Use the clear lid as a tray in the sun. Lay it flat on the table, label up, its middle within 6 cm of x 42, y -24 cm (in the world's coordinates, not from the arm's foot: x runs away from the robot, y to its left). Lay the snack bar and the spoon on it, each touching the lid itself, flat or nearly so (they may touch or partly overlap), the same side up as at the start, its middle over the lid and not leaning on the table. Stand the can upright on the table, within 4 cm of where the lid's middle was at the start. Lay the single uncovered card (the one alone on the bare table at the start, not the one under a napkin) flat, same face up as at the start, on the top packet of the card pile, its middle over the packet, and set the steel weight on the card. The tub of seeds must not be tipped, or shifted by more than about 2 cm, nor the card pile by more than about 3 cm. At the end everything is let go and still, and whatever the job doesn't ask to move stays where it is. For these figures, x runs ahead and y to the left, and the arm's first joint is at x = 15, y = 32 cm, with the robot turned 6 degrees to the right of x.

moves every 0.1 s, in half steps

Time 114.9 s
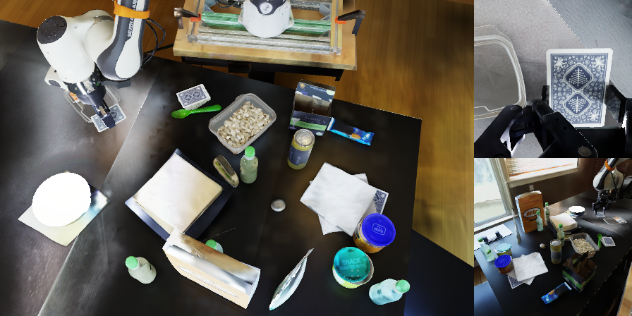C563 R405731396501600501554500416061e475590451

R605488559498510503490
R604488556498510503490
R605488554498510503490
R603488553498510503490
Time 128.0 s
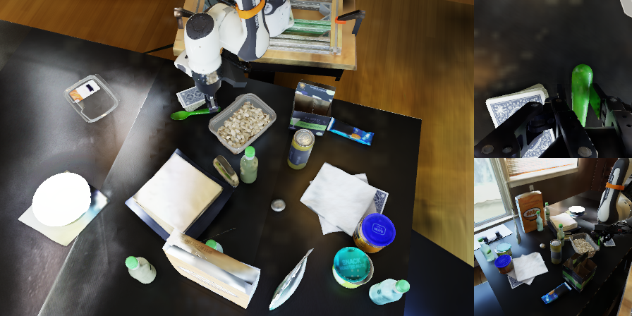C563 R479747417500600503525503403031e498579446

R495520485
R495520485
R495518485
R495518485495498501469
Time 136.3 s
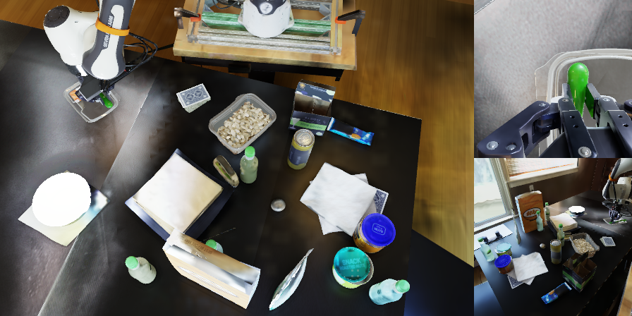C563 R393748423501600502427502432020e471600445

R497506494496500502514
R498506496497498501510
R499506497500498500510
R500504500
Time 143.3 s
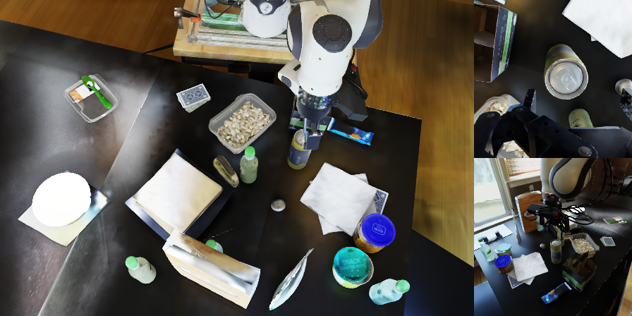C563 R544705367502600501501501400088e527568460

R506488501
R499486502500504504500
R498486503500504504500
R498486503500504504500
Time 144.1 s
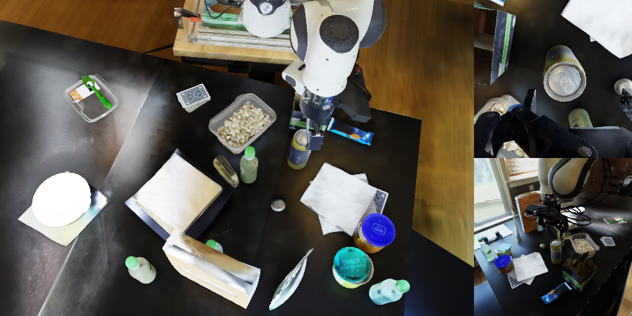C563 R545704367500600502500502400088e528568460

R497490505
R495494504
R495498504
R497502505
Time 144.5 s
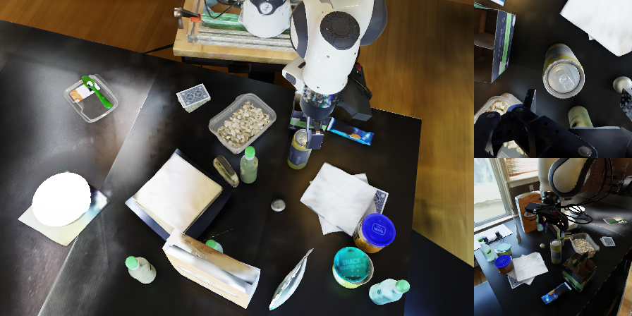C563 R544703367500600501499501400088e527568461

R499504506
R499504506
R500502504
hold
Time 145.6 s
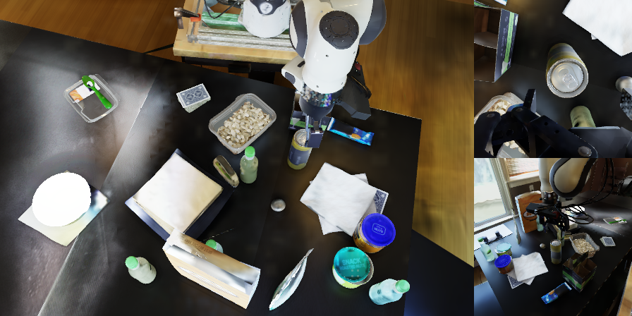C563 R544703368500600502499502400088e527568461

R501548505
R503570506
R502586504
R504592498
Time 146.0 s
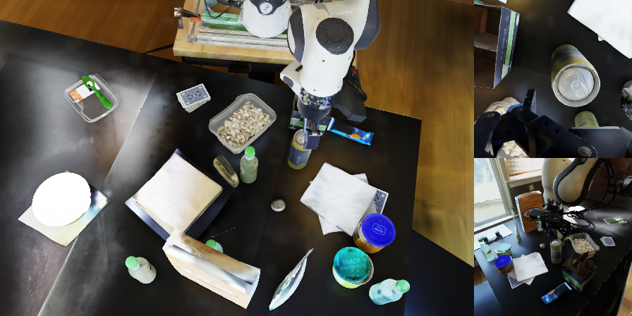C563 R544711370500600501500501400088e528569458

R502594492
R504580489
R503566488
R504542486
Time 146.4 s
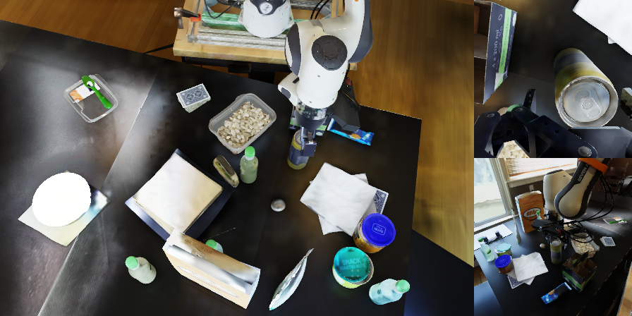C563 R544721371500600502500502400088e529572451

R504524486
R505514484
R505510484
R505510484
R503510483
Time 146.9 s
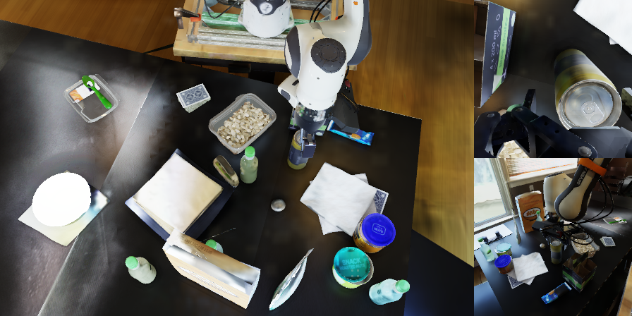C563 R544723371500600501500501400088e529573450

R504508486500500500460
R503508488500500500460
R502506492500500500460
R502504497500500500460
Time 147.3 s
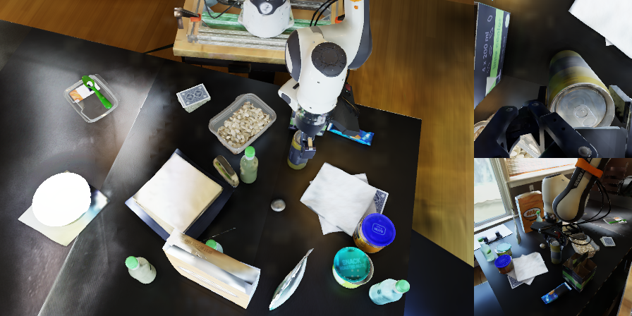C563 R544724369500600501500501400062e530574448

R500502500500500500460
R500498500500500500460
R500498500500500500460
R500498500500500500460
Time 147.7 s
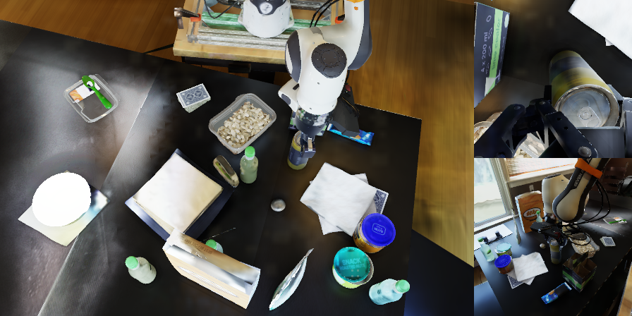C563 R544724369500600501500501400056e530574448

R500484500500500500460
R500468500
R500428500
R501390503
R500352507
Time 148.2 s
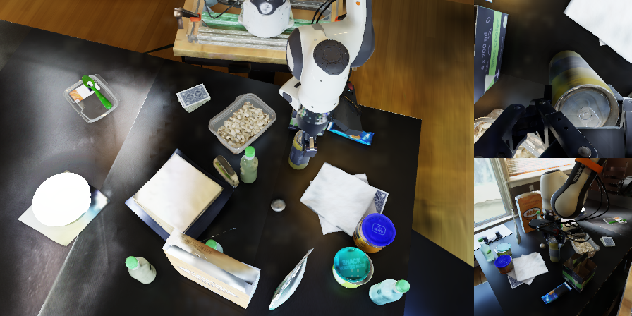C563 R545718367500600501500501400056e529573451

R497328512
R497362517
R495408520
R494454522
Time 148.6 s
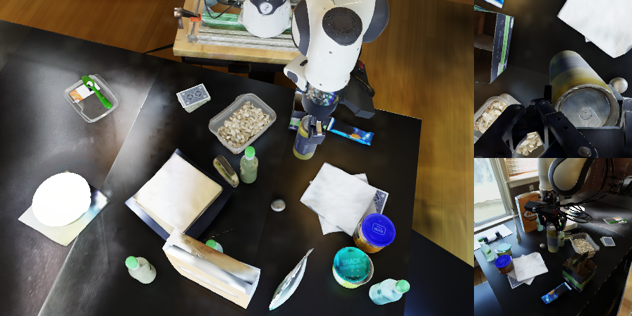C563 R545701366500600500500500400056e527567462

R493482524
R493492524
R494490518
R496486511
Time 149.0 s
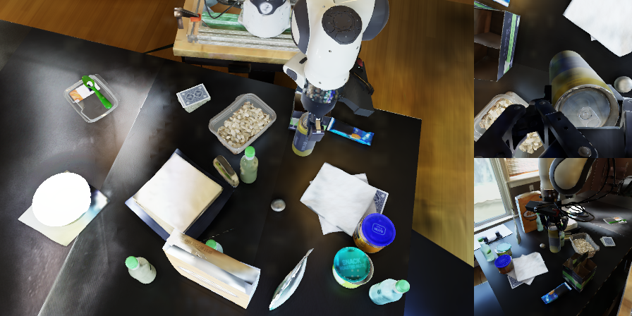C563 R545701368500600502500502400056e527567464

R499484506
R498488503
R499494502
hold
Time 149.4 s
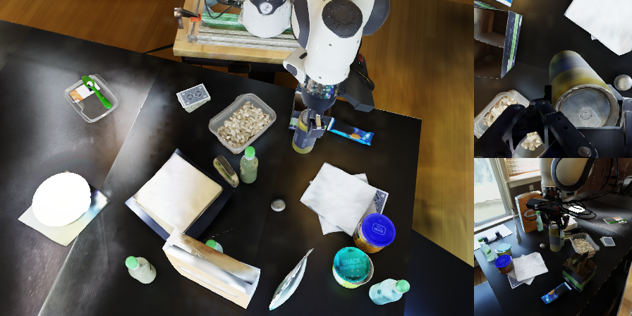C563 R545698369500600501500501400056e527566466

hold
R499504497
R499504497
R500504496
R500504496
R500504496
R500504496
R500504496
R475476499
R451448504
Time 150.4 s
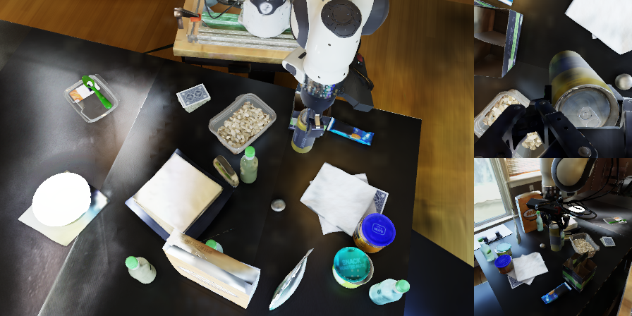C563 R543698369500600502499502400056e526566466

R425440509
R410436515
R401448519
R400462525498494499490
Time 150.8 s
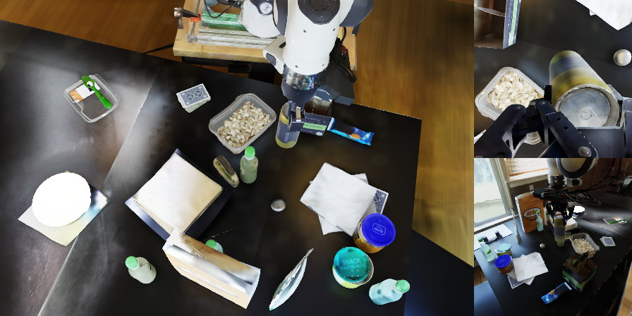C563 R531691370499600501497501400056e523564472

R399474529498494499490
R403480531501492498490
R403484531501492498490
R404484530501492498490
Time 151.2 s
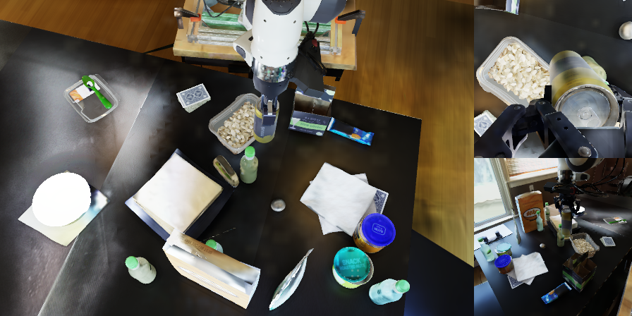C563 R516689373499600501497501400056e520564475

R403486527498492499490
R405486528498492499490
R405488528498494499490
R405490528499494497490
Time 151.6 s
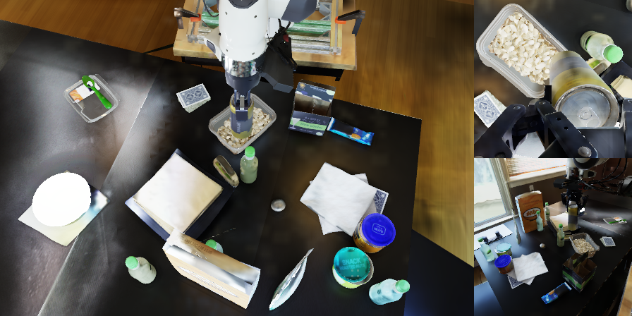C563 R503689375499600501497501400056e518563477

R406490526499492497490
R404490525501492498490
R405490523500492500490
R405490521500492500490
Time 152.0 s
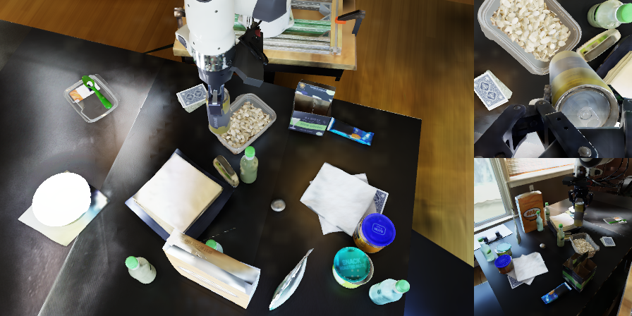C563 R487689379499600501497501400056e516563478

R402490517500492500490
R400490513498494499490
R398494512500494500490
R397498509501494498490
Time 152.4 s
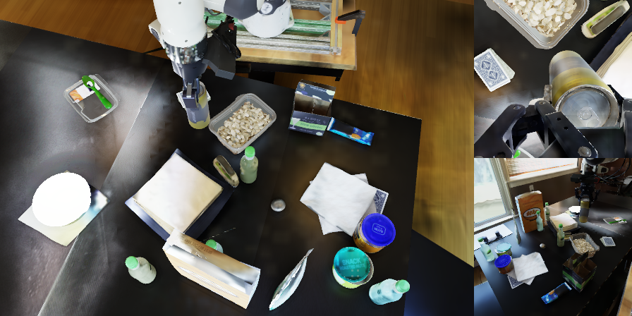C563 R473688383499600501497501400056e514564478

R395502508501492498490
R396506507501492498490
R399510506501494498490
R401514503499494497490
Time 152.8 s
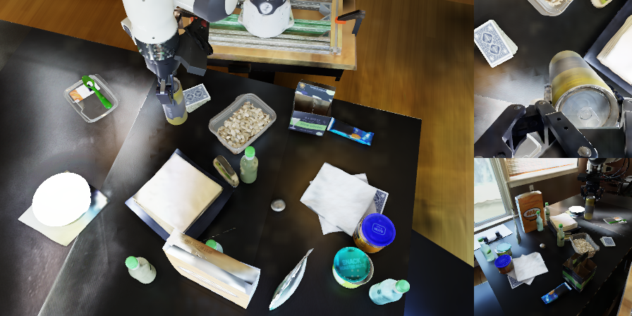C563 R460689386498600501498501400056e512564475

R402520501500494496490
R403524499499494495490
R402530498498496496490
R403536496
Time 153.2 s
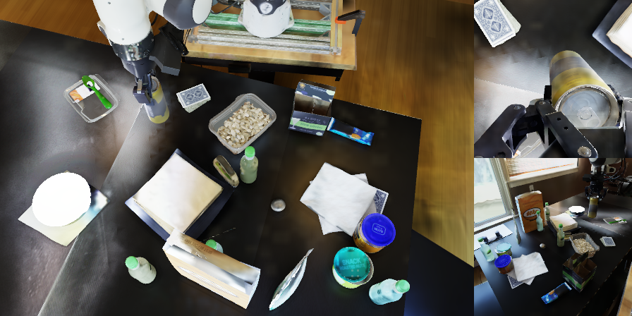C563 R445693389499600503498503400056e509567468

R406546494497496498490
R407556492497494498490
R417570491496494500490
R423580490496494500490
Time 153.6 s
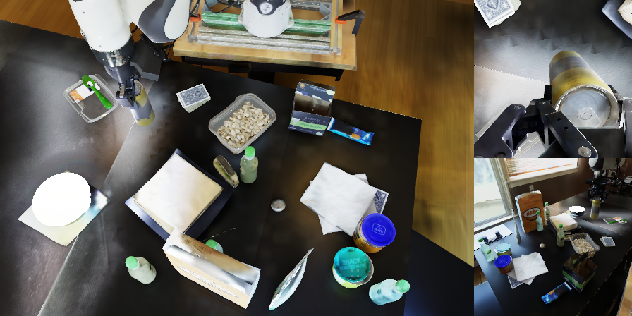C563 R433700391500600503498503400056e504570460

R438588487496494500490
R452588486496494500490
R466572483496496500490
R477562480494496499490
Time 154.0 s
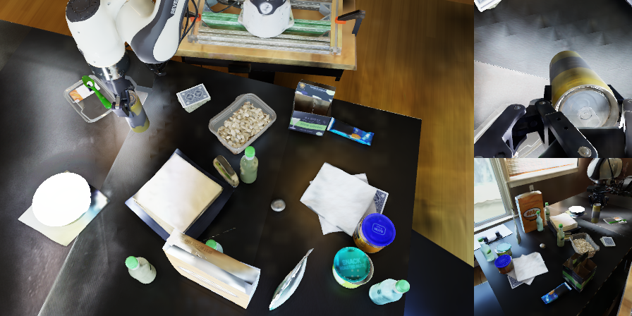C563 R428712392499600504498504400056e500576451

R484550479494496499490
R486542480494496499490
R487536483494496499490
R488532484492496498490
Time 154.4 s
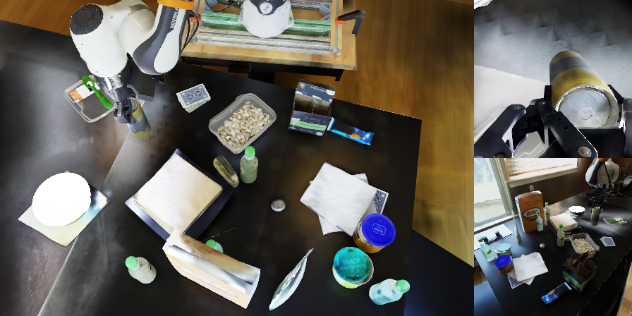C563 R427718392499600505498505400056e499579447

R488528484492496498490
R487526486492496498490
R487524486491496499490
R488524484491496499490
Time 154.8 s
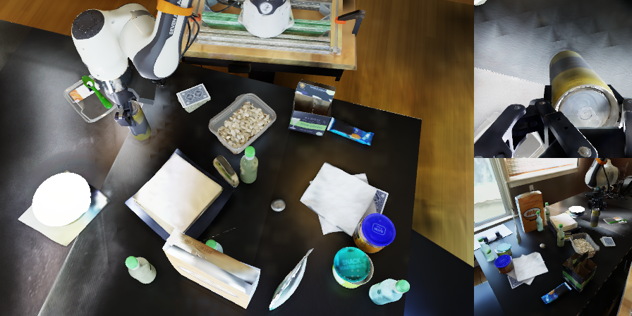C563 R427721391499600504498504400056e498580445

R490522485492496498490
R492516486494496499490
R489510487494496499490
R490506485493496500490
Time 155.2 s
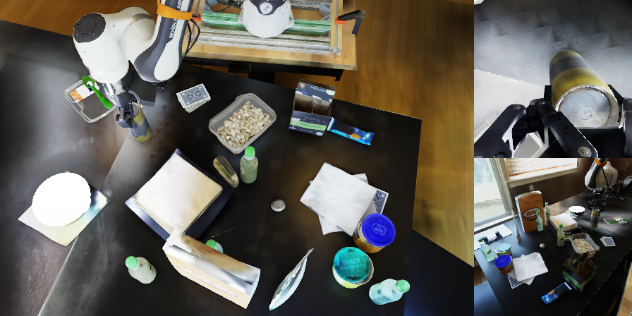C563 R427723391499600505498505400056e497581444

R490506485491496499490
R491506488492496498490
R493506492494496499490
R493504496496498500532
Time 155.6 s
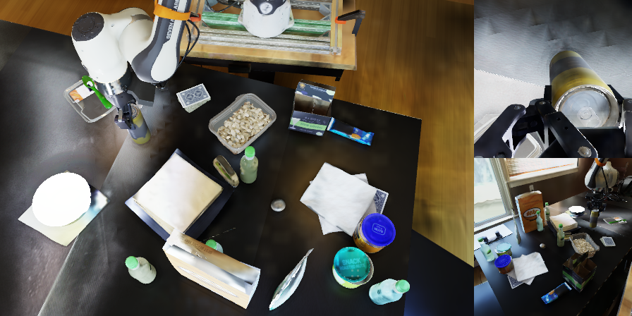C563 R426723390500600502499502400056e496582444

R498502496498498499532
R500500496500500500532
R504502498500500500524
R507504504501500498515
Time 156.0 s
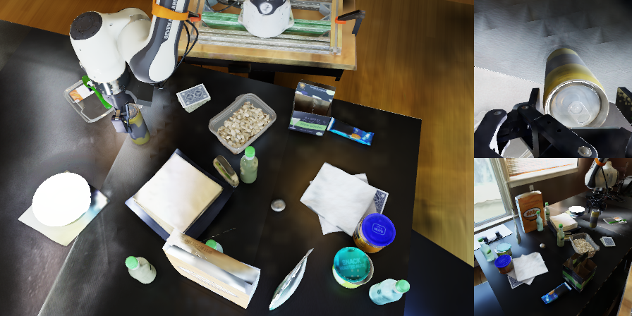C563 R425723389499600500500500400081e496582444

R506506506501500498507
R505506507
R505504507
R505504507
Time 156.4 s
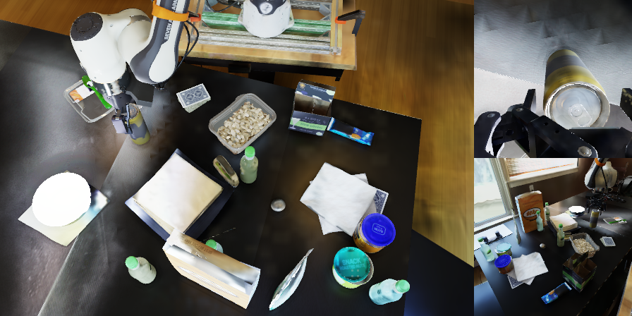C563 R426723389499600501500501400088e496582444

R504502505
R504500505
R502498504
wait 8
R503452499
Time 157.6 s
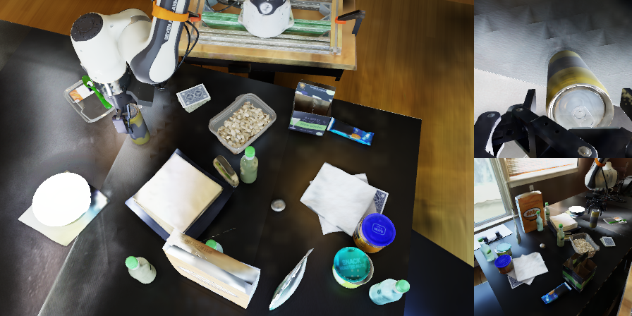C563 R426724390500600501500501400088e496582444

R503408499
R525386489502500501474
R548380482503500502474
R572410472503502502478
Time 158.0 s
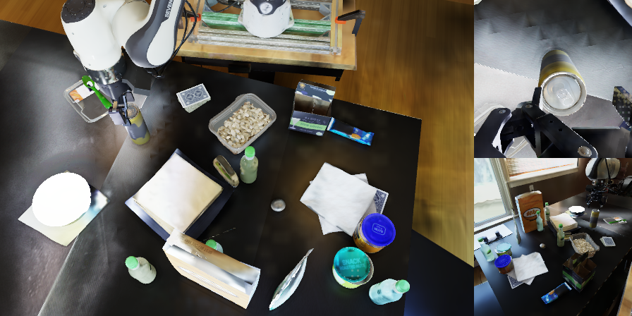C563 R427711387501600499502499400076e499577450

R585442469505504503487
R587472470507506504500
R584488471507506504500
R583494470507506504500
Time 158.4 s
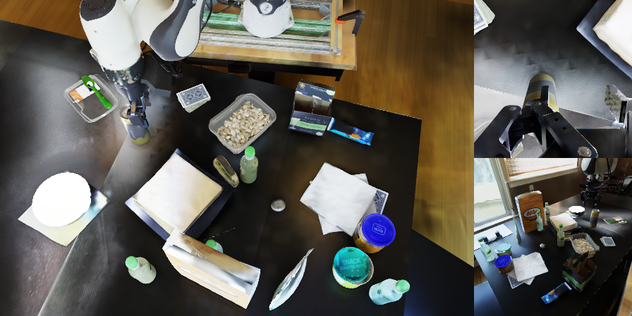C563 R443703379502600498502498400062e505572455

R579496468507506504500
R579496463506504506500
R579496463506504506500
R580498461506504506500
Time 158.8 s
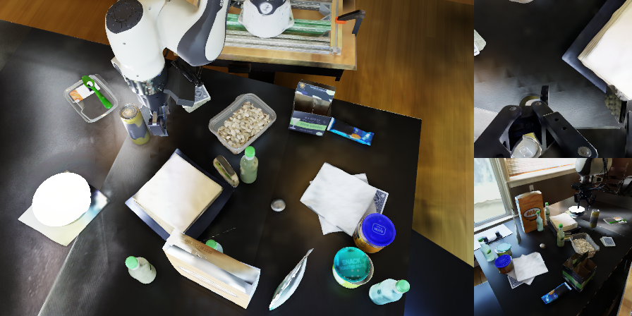C563 R456703373502600499502499400062e509571455

R580498461504506505500
R579498460504506505500
R579498460504506505500
R577498459505506507500
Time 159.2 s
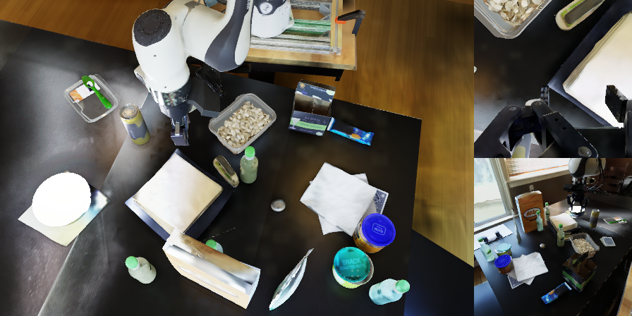C563 R469703366503600499502499400062e512571454

R577498459505506507500
R576498457505506507500
R575498451503506506500
R574498448503504506500
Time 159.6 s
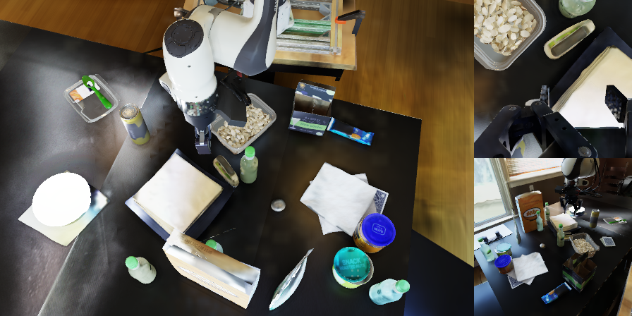C563 R481703361503600500502500400062e515571453

R571498446503504506500
R572502445505506507500
R570506444505506507500
R571508442507506508500
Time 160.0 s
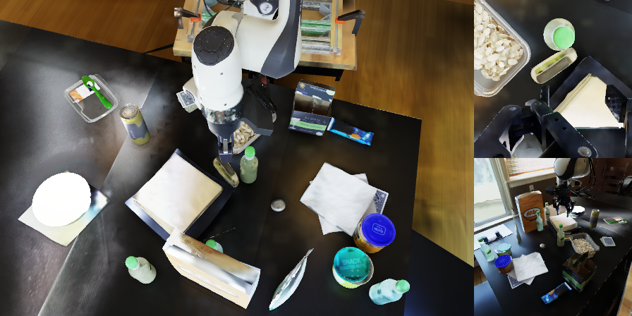C563 R495702355503600499502499400062e518572452

R572512440507506508500
R570512439507506508500
R571512437505506507500
R571512437505506507500
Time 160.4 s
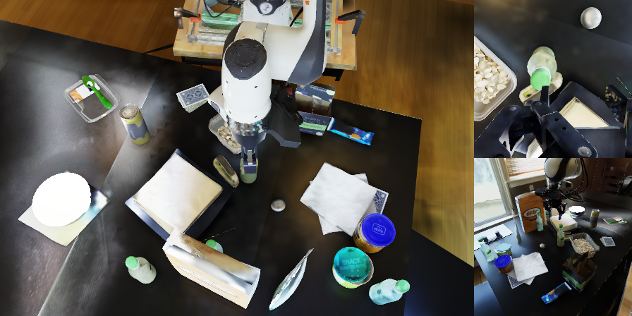C563 R508701348503600499502499400062e522573449

R571514437505506507500
R573516438505506507500
R574520437504506509500
R568538440504506509500
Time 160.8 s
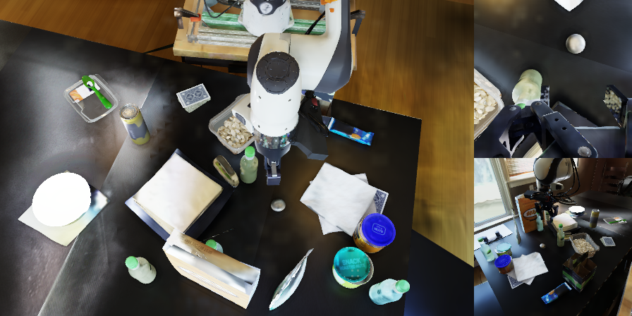C563 R522702340504600499502499400062e526576444

R561556443506506510500
R540582456507506508500
R521600464505506507500
R506606469502506508500
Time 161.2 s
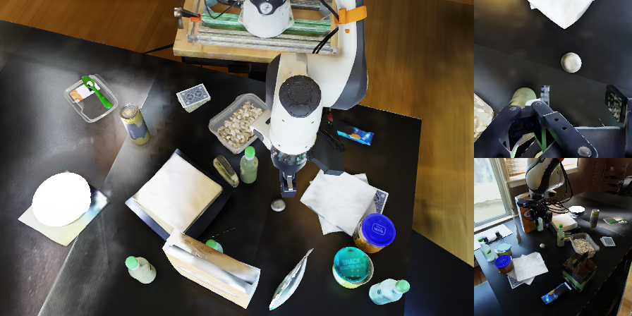C563 R529709337503600501503501400062e528581438

R499600469500506507500
R500586472499506506500
R502560473498506503500
R503548474498506503500
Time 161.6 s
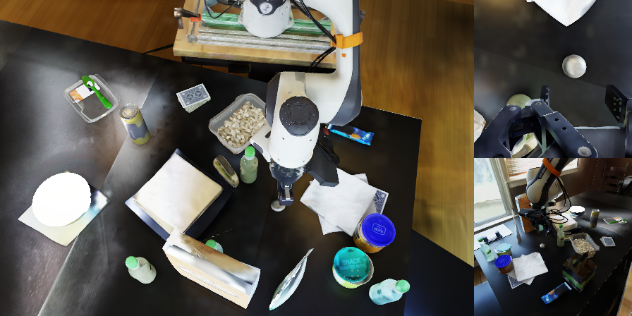C563 R528721337501600503503503400062e530586432

R503542474496506502500
R505540475496508502500
R504540477496508502500
R503540479497506501500
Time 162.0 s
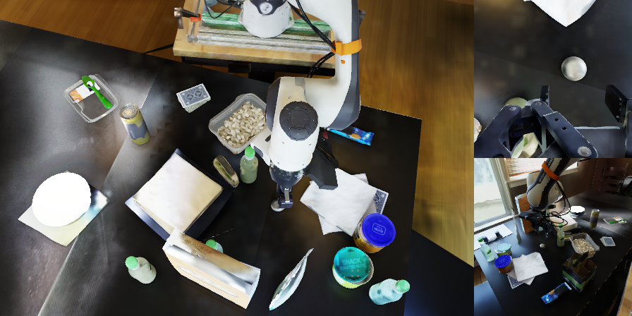C563 R528725336500600502503502400062e530588430

R503538479499506502500
R503538479499506502500
R502538476497506501500
R504532477496506502500
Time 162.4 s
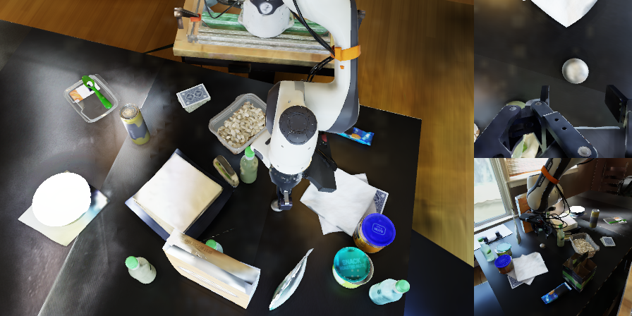C563 R528728336500600503502502400062e530590429

R503528479496506502500
R503522479497506501500
R503518479497506501500
R503516479497506501500
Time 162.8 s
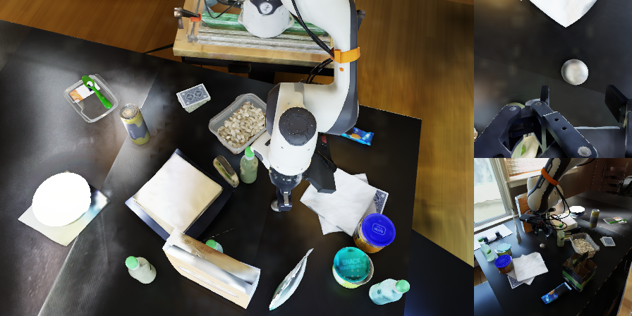C563 R528729336500600502502502400062e530591428

R502518480
R503518483
R502514489
R500508493
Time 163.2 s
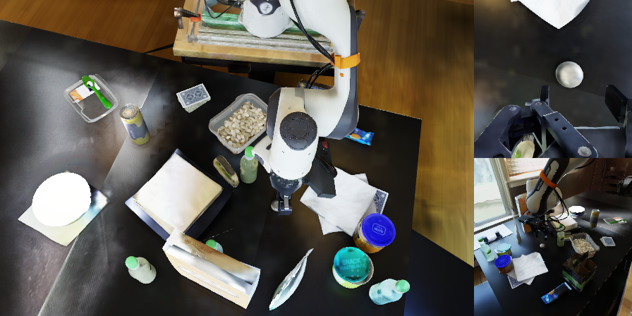C563 R529731334500600501500501400062e531593427

hold
hold
R499494502
R501496503
